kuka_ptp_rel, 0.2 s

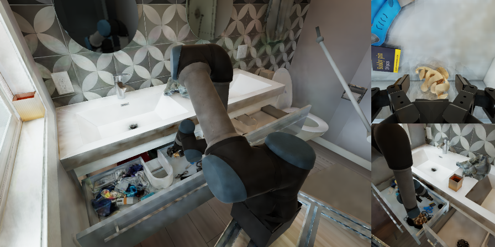R joints -195 -24 118 -209 -84 166, 567 14 -234, 41 0 -91, 0 100 0, 73. Camera -154 398 522, 71 -44 -55, -53 -85 0

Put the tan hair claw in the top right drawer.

PTP_REL {A1 -0.09, A2 -0.25, A3 0.09, A4 0.44, A5 0.18, A6 -0.03}
GRIP(32.6)
